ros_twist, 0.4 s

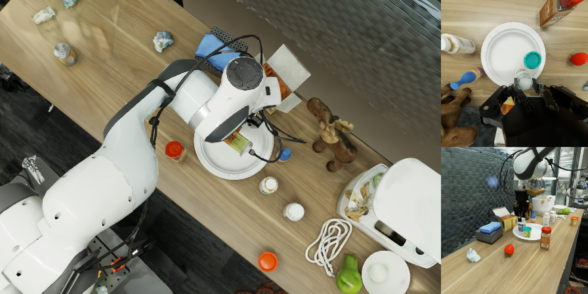R 669 -27 95, -1 0 -100, -15 99 0, 39. Camera 451 -186 1212, 11 11 -99, 72 -69 0

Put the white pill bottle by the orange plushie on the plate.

twist: {linear: {x: 0.000, y: 0.000, z: -0.006}, angular: {x: 0.00, y: 0.00, z: -0.01}}
gripper: {position: 0.059}
